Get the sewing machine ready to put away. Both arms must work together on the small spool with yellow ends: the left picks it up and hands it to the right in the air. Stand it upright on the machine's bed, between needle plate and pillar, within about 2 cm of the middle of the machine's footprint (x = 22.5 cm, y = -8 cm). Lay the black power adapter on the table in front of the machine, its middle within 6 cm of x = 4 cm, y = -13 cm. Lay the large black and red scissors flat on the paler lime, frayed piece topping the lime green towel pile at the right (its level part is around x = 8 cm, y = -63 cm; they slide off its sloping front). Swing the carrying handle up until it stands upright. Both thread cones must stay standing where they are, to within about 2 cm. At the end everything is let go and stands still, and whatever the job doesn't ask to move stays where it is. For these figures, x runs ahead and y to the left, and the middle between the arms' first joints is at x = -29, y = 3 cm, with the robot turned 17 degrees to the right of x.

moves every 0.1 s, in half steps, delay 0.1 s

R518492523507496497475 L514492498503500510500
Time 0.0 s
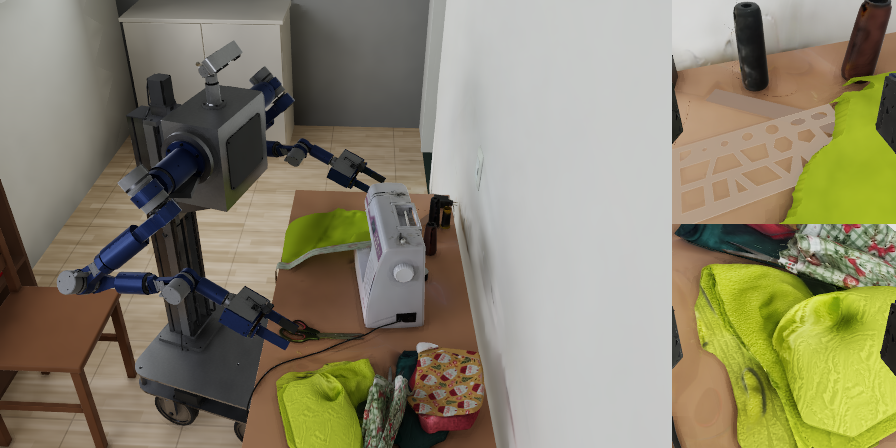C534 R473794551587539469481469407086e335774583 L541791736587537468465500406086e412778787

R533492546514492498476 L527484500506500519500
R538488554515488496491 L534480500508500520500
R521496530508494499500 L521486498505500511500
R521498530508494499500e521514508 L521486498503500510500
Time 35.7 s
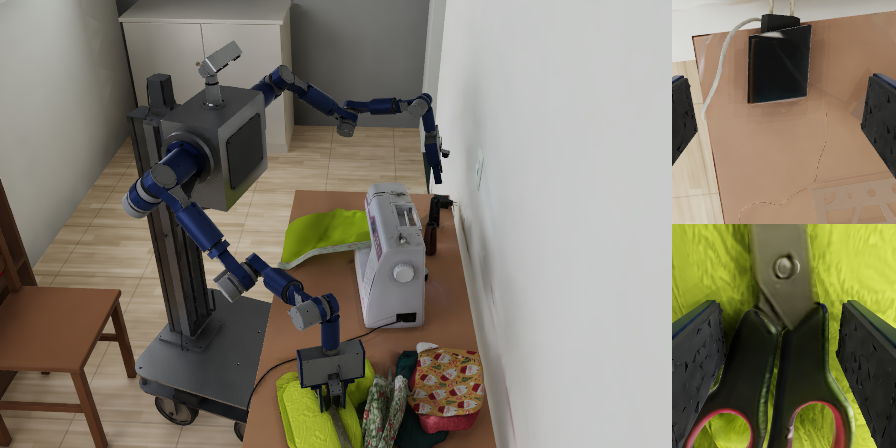C534 R499812508501600494403500477047e448747562 L598797764524597496484500401073e514742788

R501510498500502500490
R501510498
R501508498
R500504497
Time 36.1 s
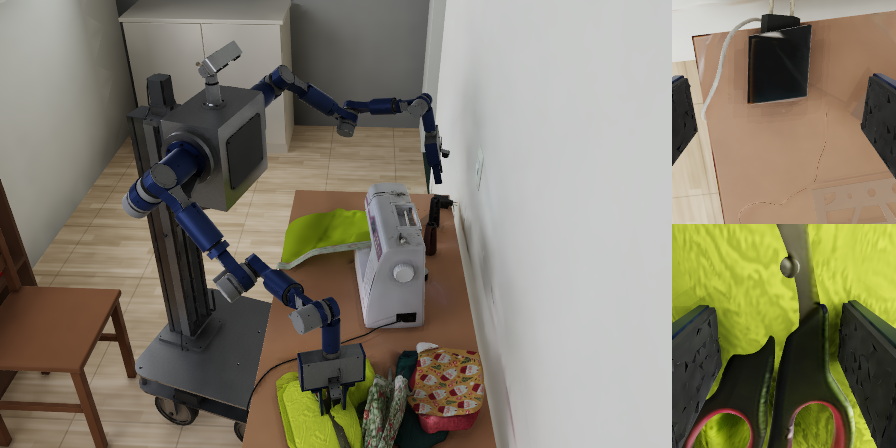C534 R499813508501600494402500478047e448747561 L598797764524597496484500401073e514742788

hold
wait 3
R502506501
R502510501
R500510500
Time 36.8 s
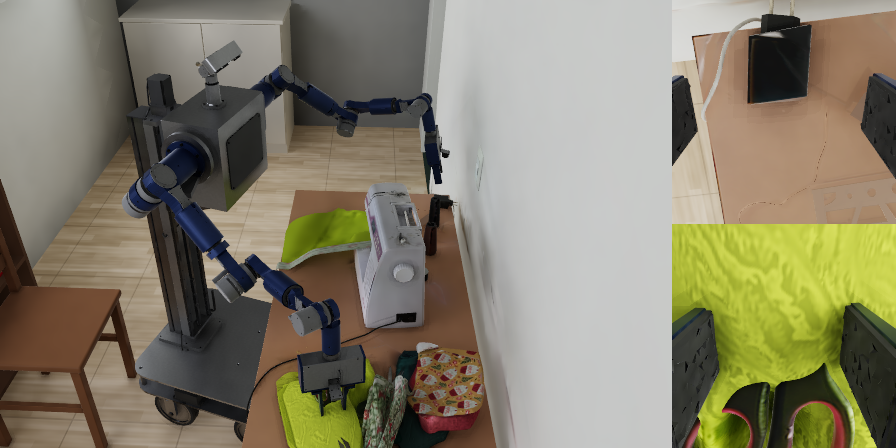C534 R499814507501600494402500478047e447747561 L598797764524597496484500401073e514742788

R501508498
R500500500
R500500500
hold
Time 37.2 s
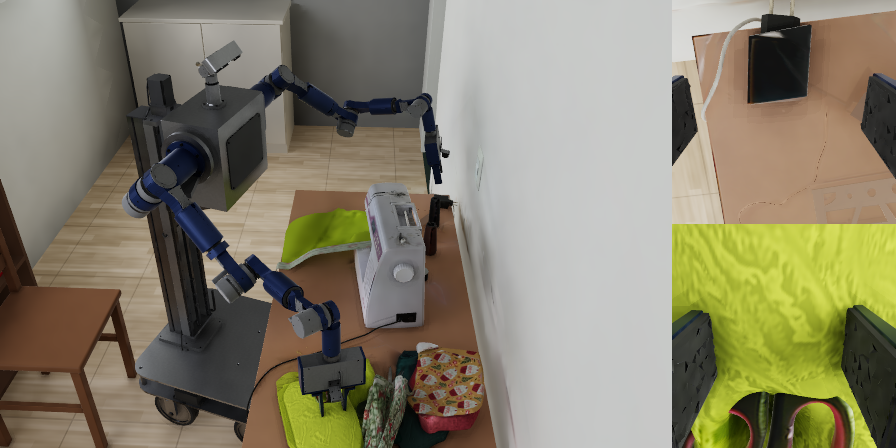C534 R499815507501600494402500478047e447747561 L598797764524597496484500401073e514742788

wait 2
R500498500500500500520
R500498500500500500520
R500458500500500500513
R500418500
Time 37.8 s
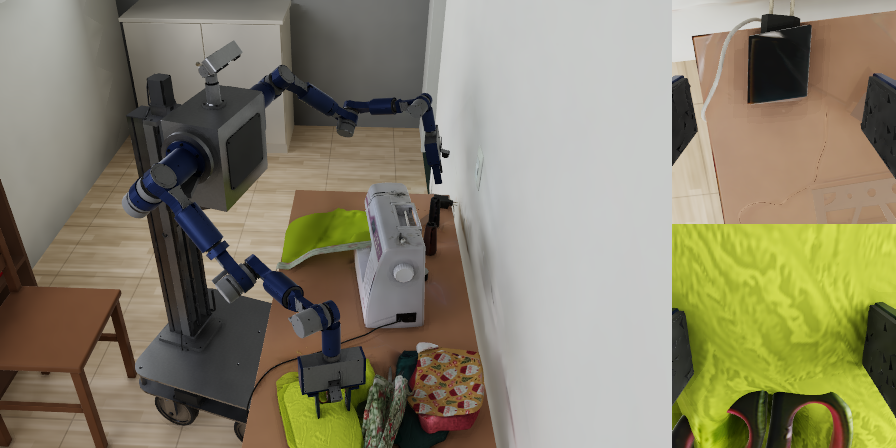C534 R499810508501600494402499479066e448745560 L598797764524597496484500401073e514742788

R501400498
R500400500
R501440498
R501482498
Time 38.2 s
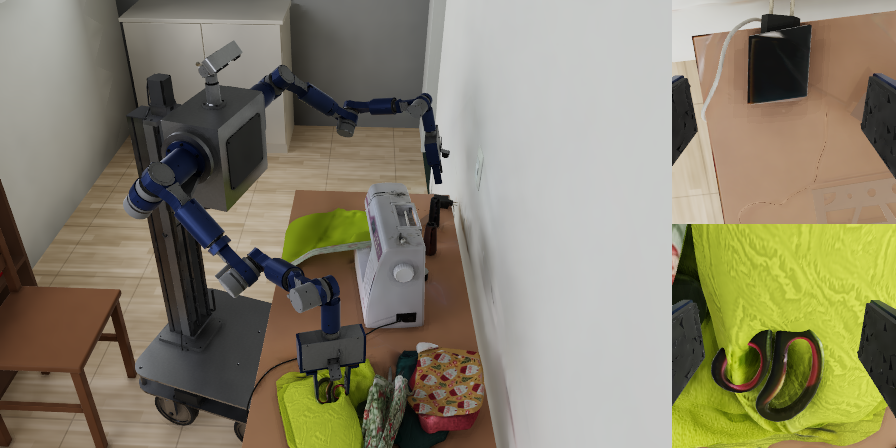C534 R500794507502600494402500479066e450740560 L598797764524597496484500401073e514742788

hold
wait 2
L508530499499502502500
L516558499500506503500
L517568497502506501500
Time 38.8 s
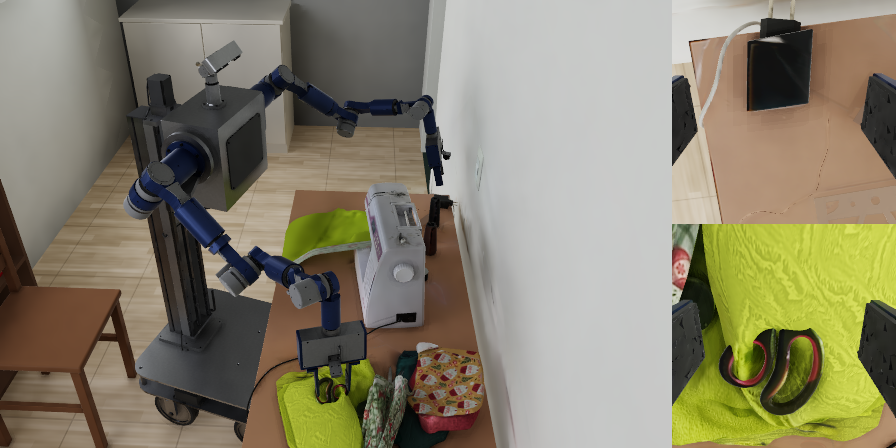C534 R499794507502600494402500479066e450739559 L600805764523597496482500402073e515742786

L511536498
L507536497
L508548499500502500500
L508546499
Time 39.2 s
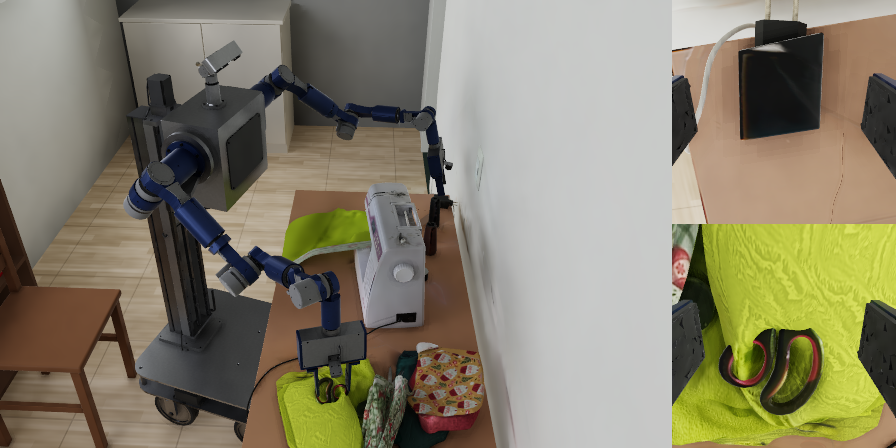C534 R499794507502600494402500479066e450739559 L602813763524597496480501402073e515743784

L506532499499502502500
L503524500
L504524498
L501522498
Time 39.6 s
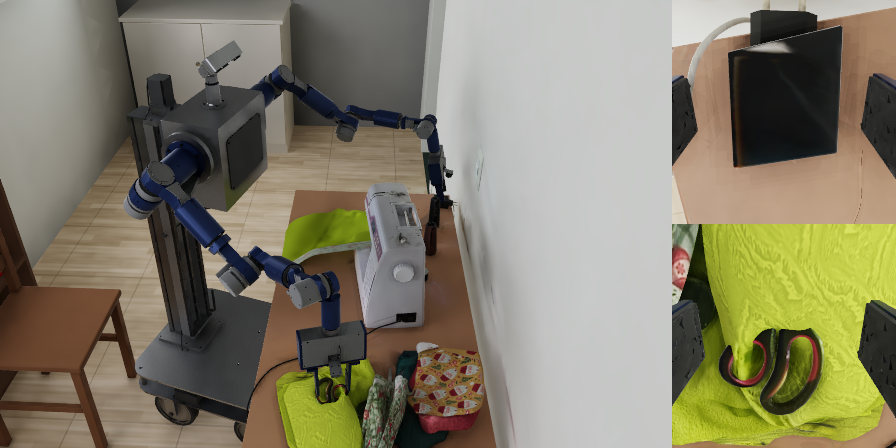C534 R499794507502600494402500479066e450739559 L603820764523597496479500402073e515744781

L501516498
L500514500
L500512500
L501512498
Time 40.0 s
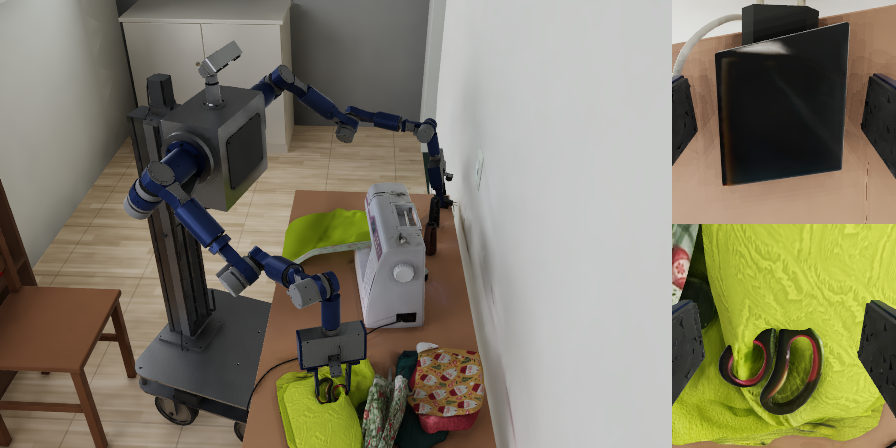C534 R499794507502600494402500479066e450739559 L603822764523597495479500402073e515744781

L501510498
L501510498
L500508500
hold
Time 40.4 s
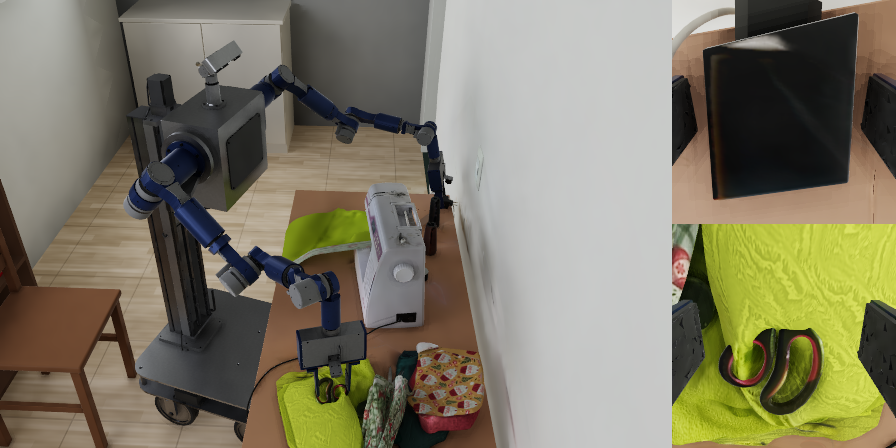C534 R499794507502600494402500479066e450739559 L603824763523597495479500402073e515745780

hold
hold
hold
L500500500500500500460
L501500498500500500460
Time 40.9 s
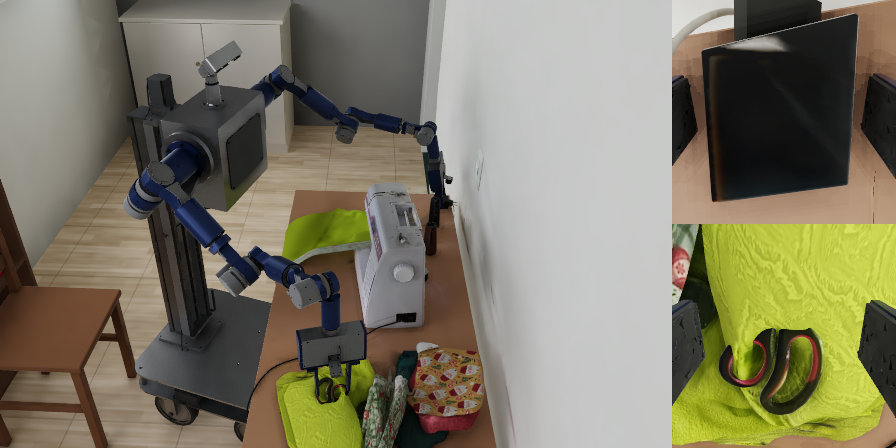C534 R499794507502600494402500479066e450739559 L603824764523597495479500402052e515745780

L500500500500500500478
L500500500500500500479
L500500500500500500479
hold
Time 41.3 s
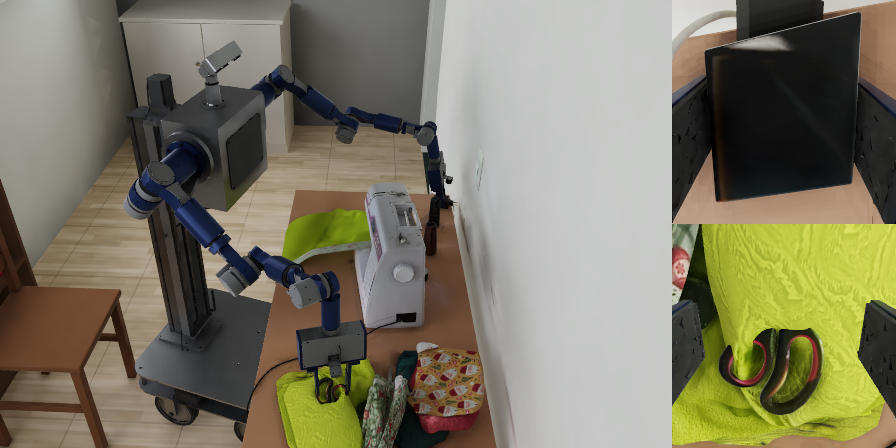C534 R499794507502600494402500479066e450739559 L603823763522597495479500402052e514745782

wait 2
L486456502
L473412503
L451420499500506500490
L438438490502512501490
L433466484502516501490
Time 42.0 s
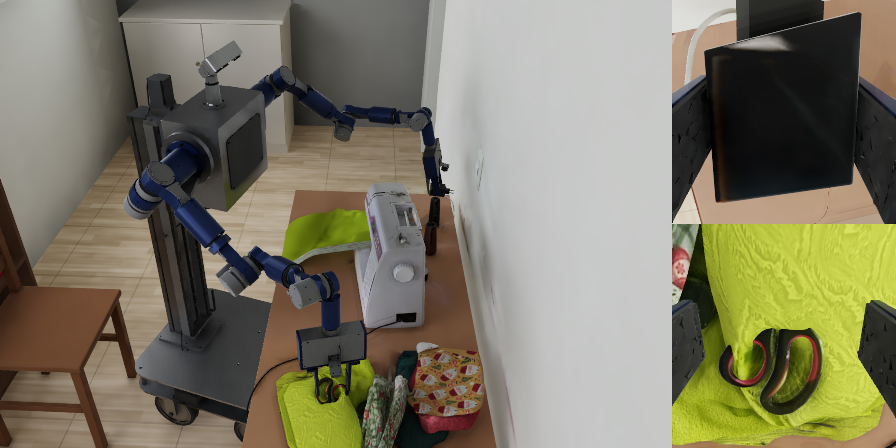C534 R499794507502600494402500479066e450739559 L594808761523597494474501403052e511747789

L434486479500516500490
L433490477500516500490
L462494488502510501490
L462496488502510501490e484516506
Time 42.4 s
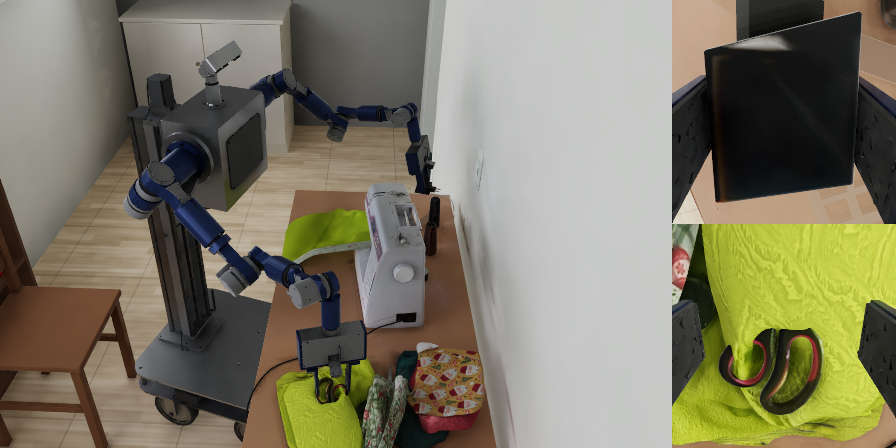C534 R499794507502600494402500479066e450739559 L582805757521597492463500407052e505751796

L445490478500516500490e477524511
L438488473500518500490
L458496482500510500490
L459496485500510500490
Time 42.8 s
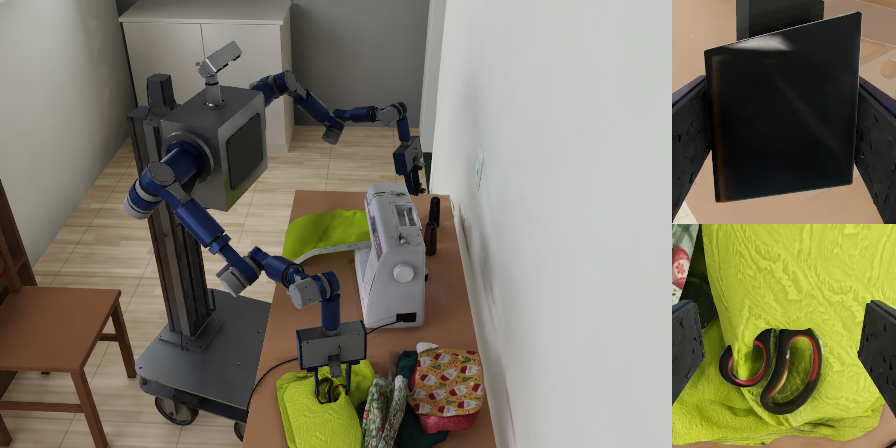C534 R499794507502600494402500479066e450739559 L571803752521597490453501412052e501755798

L444492479500516500490
L437492475499518502490
L460496484499510502490
L460494484500510500490
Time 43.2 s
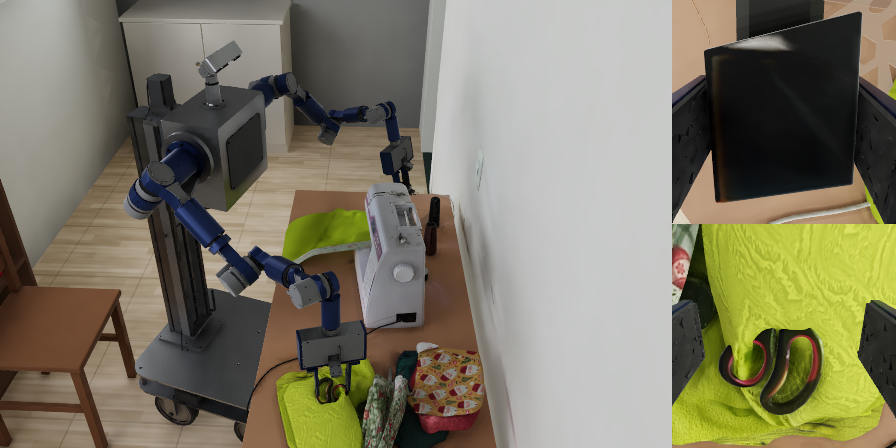C534 R499794507502600494402500479066e450739559 L561801748519597487445500417052e498757800

L444492479502516501490
L434492475502518501490
L460496484500510500490
L460494484500510500490
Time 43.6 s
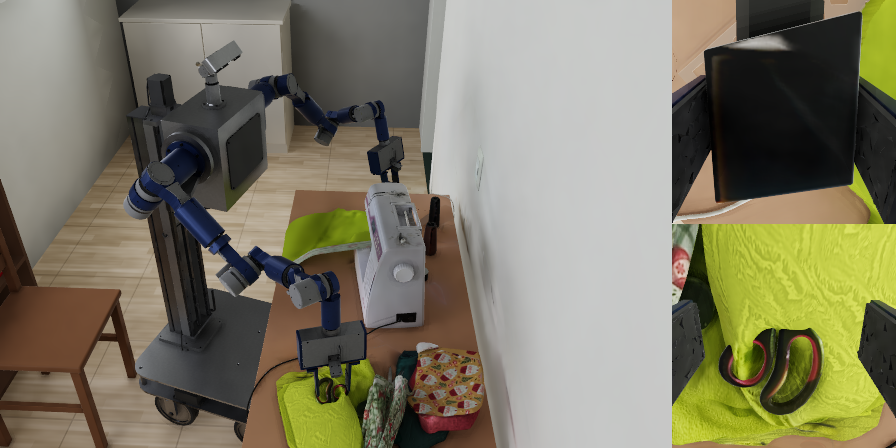C534 R499794507502600494402500479066e450739559 L550799743518597485436500423052e496758801

L445492478500516500490
L437490475500518500490
L462494485500510500490
L461496482500510500490
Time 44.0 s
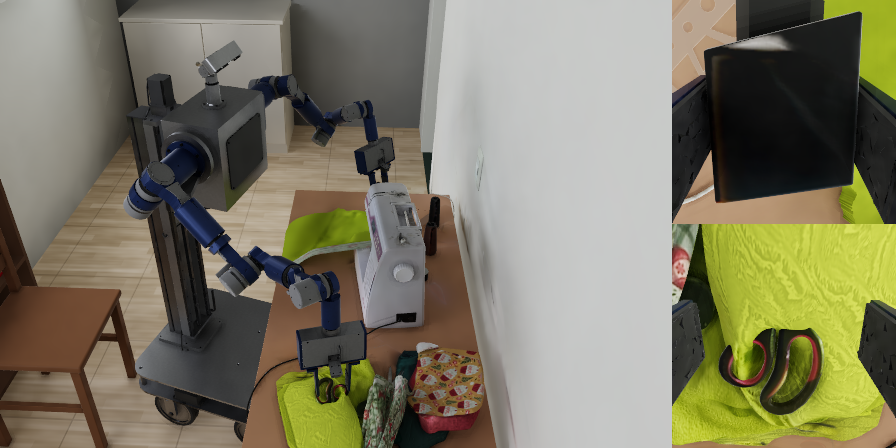C534 R499794507502600494402500479066e450739559 L539797738517597484428501430052e494760801

L444494475500516500490
L438490470500518500490
L461494482500510500490
L464494479500512500490
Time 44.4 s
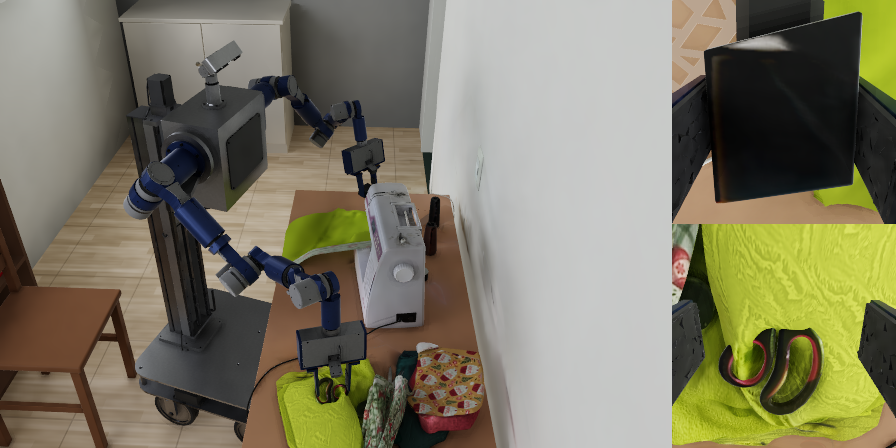C534 R499794507502600494402500479066e450739559 L528796734515597482421501438052e494761800

L449494468500516500490
L446492466500516500490
L446492462500518500490
L447492457500518500490
